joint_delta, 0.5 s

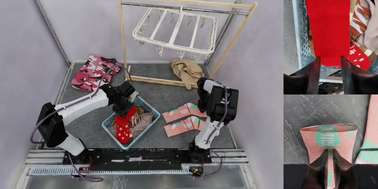R joints -14 106 68 -59 31 101, 281 -427 29, -22 -47 -85, -92 38 3, 7. L joints -48 86 71 -58 -4 -10, 199 89 132, 23 -17 -96, -61 -80 0, 32. Camera -193 1 891, 57 -2 -82, -1 -100 2

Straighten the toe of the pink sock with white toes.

R499498502506491498495 L500500500500500500499
